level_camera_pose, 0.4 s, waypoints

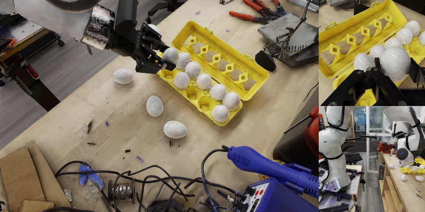R 31 445 361, 84 54 -1, 0 -3 -100, 46. Camera 554, 0 89 45, 100 -1 0
R508611340584554499500497400046

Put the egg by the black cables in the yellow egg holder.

R507615343587549498498500400006
